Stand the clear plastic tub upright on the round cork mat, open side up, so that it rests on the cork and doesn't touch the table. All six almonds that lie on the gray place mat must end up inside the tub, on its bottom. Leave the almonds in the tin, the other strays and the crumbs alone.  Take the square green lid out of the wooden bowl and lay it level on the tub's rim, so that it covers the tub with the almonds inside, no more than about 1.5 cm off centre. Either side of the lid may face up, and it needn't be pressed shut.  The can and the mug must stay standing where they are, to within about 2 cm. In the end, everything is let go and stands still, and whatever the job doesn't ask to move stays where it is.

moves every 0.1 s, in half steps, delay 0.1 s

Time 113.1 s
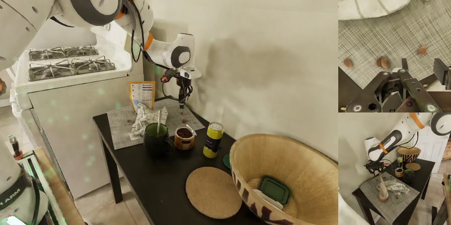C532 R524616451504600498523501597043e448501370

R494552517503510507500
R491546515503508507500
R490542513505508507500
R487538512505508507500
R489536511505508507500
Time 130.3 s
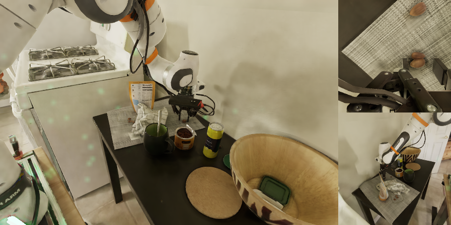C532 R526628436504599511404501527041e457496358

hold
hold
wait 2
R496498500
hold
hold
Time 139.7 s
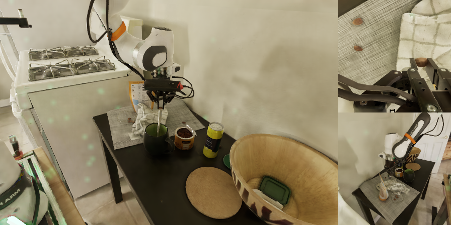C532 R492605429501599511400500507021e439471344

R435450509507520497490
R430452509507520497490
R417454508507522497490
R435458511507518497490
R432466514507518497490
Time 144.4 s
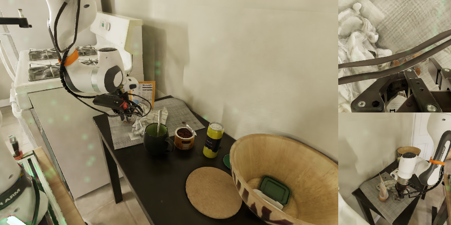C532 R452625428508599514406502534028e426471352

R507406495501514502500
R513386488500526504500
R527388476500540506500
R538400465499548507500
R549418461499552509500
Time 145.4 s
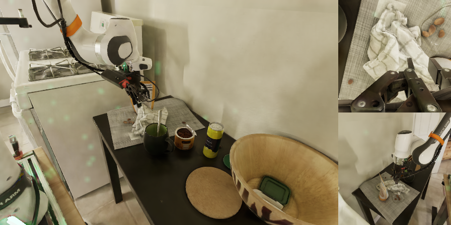C532 R470599422510599509432500573029e422462337

R586494500500558511508
R587508508500556511500
R587522517500556511505
R586532521498556512500
R586538526498558512505
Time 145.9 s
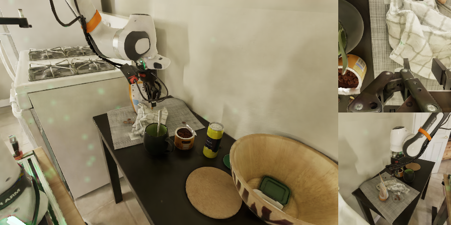C532 R489597421509599505465499594041e427465340

R587540529500558511500
R588542531500558511500
R587542534500556511500
R587544534501556513500
R586544536501556513500
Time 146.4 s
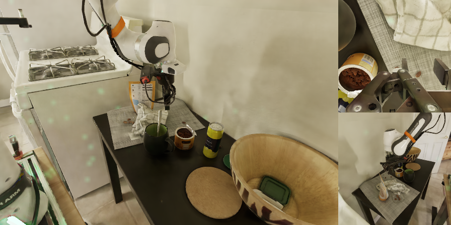C532 R506602424507600501501499600043e436472349

R586548536501558513500
R585552539500558511500
R576566538500552511500
R567576538502546510500
R548570533502534510500
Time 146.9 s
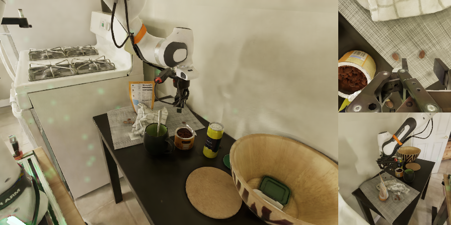C532 R520608428504600499532500595043e443482357

R529572523504522509500
R512568519503512507500
R502564514503508507500
R498556512505506507500
R498550512505504507500
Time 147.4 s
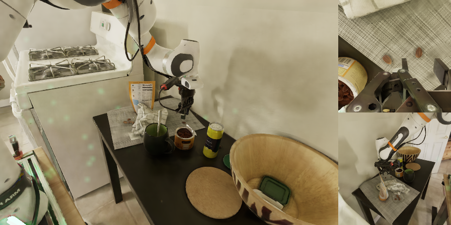C532 R525619430502600497542502591043e449492363

R498542512506504504500
R498538512506502504500
R498536512508502503500
R498536512508502503500
R498538512508502503500
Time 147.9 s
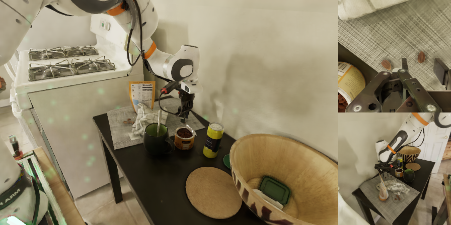C532 R525624430502600496542503591043e450495364

R496534512508502503500
R496528512508502503500
R496522512508502503500
R496518512508502503500
R496518512508502503500
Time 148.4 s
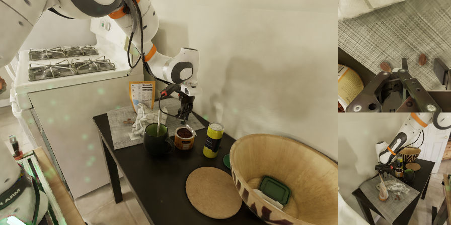C532 R526626430502600497543502590043e450496365

R496516510506502504500
R497512508506500504500
R500506504
hold
hold
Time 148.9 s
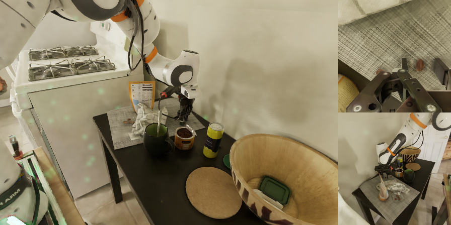C532 R525628431500600500544500590043e451497365

hold
R496498500
R496498500
hold
hold
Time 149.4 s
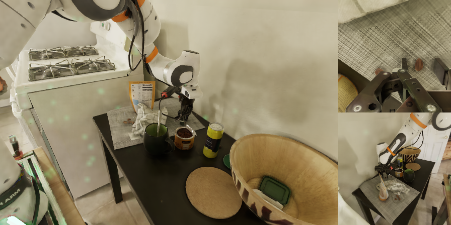C532 R525628432500600500543500590043e452497365

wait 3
R499498496498500501460
R499498496498500501460
R499498496498500501460
R499498496498500501469
R499498496498500501478
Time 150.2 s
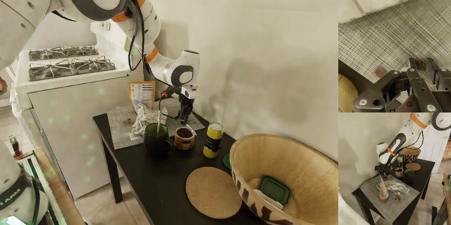C532 R525628432500600500543500590013e452497365

R499498496498500501488
R499470496498500501491
R499442496498500501491
R474412489499488498491
R451392481500476496491
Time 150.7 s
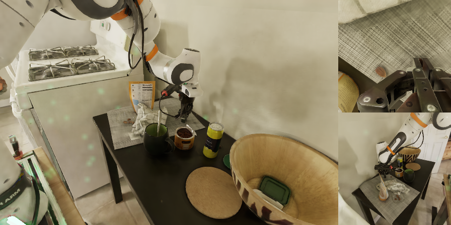C532 R525623433500600501542499591009e450494363

R424406468501468493491
R405426457500466494491
R399446452501466493491
R426468461501476493491
R427474463503476490491
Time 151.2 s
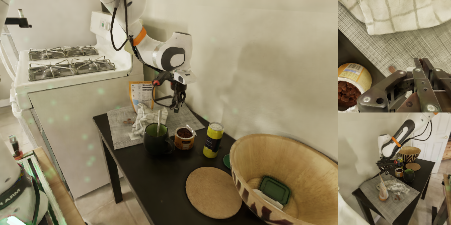C532 R513610430500600502527498596009e442481357

R427474465503474490491
R417472467504470490491
R436474474503476490491
R432470476504476490491
R427470475504472490491
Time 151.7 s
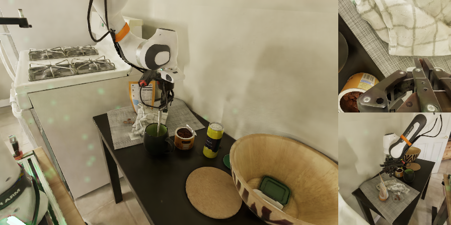C532 R499607425502600503512497599009e435473351

R418470473506470489491
R437474478505476491491
R433476479505476491491
R430476483507472491491
R418478484506470489491
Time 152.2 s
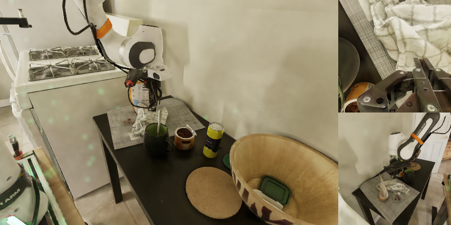C532 R485604421503600506495495600010e428466344

R409484494508468488491
R404488502509466490491
R405492510509466490491
R416498527511466489491
R426504545512466487491
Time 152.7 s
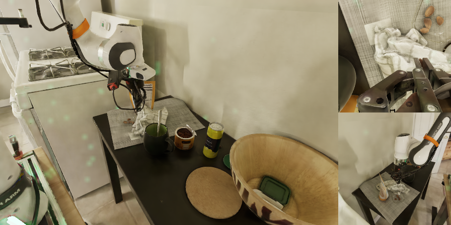C532 R468605421504600509478492597010e423463340

R433510557514466488491
R456506546511476489491
R474530547511480491491
R488554550511484491491
R493568552512486493491
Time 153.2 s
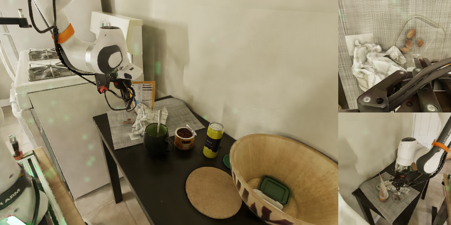C532 R457607428507599515462489592010e421464342

R498576544509490494491
R507570538507494495491
R512556534505496496491
R517544532505496496491
R516532528505498496491
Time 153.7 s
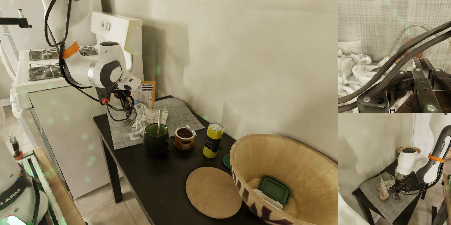C532 R455620430507598518458487590010e425470352

R513522521501498497491
R510514513
R507510508497498497491
R505508502
R504508499495498498491
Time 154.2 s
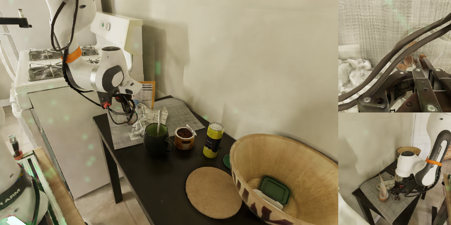C532 R456624430507598517458488590010e426472355

R503508497494498500491
R503504501
R504502505
R506500509
R506498510
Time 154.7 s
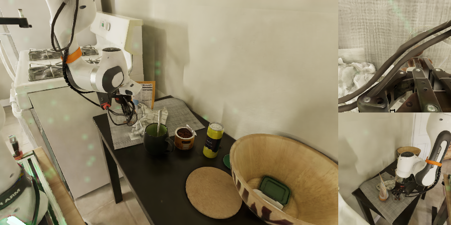C532 R455625429507599514458490590010e426472355

R506498510
R506498510
R506500510
R506500509
R504502505
R503502501
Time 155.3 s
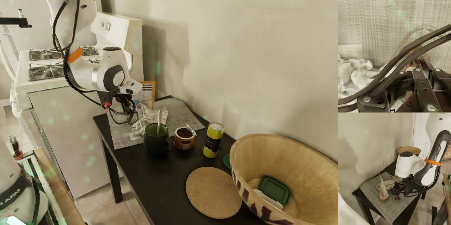C532 R456624430507599514456490589010e426472355

hold
hold
hold
hold
hold
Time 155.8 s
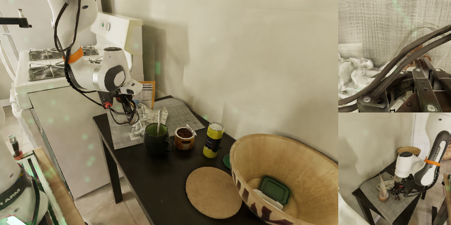C532 R456625430507599514457490590010e426473356

R498500501500500500514
R498500501500500500508
R498498501500500500508
hold
R498468501
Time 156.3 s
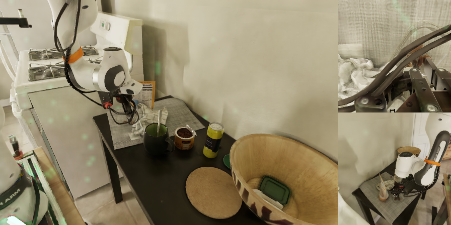C532 R456625430507599514457490590017e426472355

R498436501
R507406491497488499500
R516384481496474500500
R534388461494460500500
R551400445492450501500
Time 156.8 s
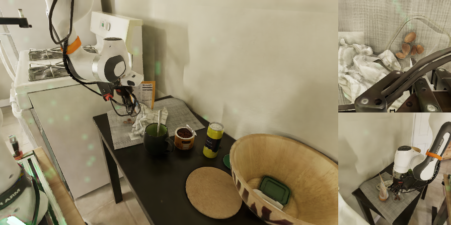C532 R458612430506599512449493586017e425467348

R561424437490446502505
R564444435490446502505
R541464453493460503500
R546476464495458504506
R553482472493454505506
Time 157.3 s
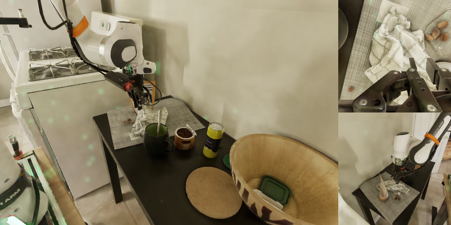C532 R471602421505600507428499570023e424463338

R544486482496462506500
R558494488496460506505
R567502495496456506505
R554508500496464506500
R564518504496462506506
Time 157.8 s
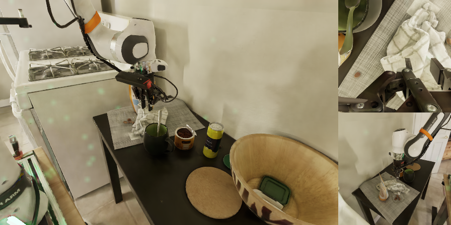C532 R482600416503600502413501550034e427463337

R572524508493456505506
R560522510495462504500
R573524509494460502500
R581528508493454503500
R568522507494460502500
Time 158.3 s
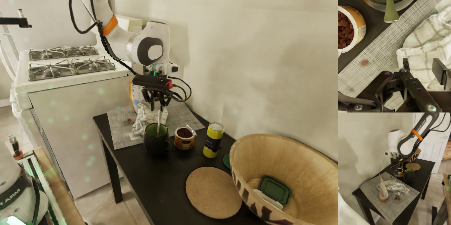C532 R494603415501600498404501527040e435468341

R577526508493458503500
R584528509492454501500
R568524509494462500500
R575528510492458501500
R580532511493454503500
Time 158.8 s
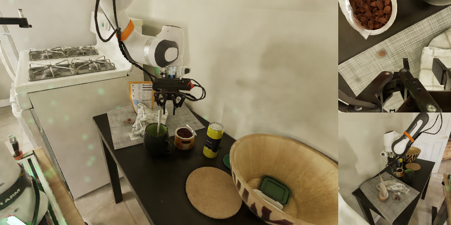C532 R507606415501600493400502504040e443474345

R567528510494460502500
R567544510494460502500
R564556509493460503500
R554556511494464502500
R537564511496476501500
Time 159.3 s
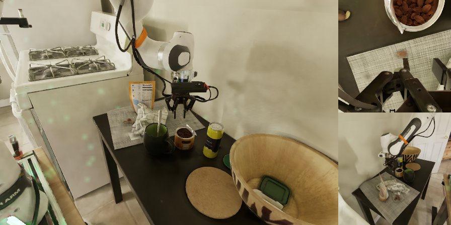C532 R519612415503599489402501482040e450480349

R522564511499484503500
R513560510501488502500
R511552511502490499500
R511544511502492499500
R511538511504492499500
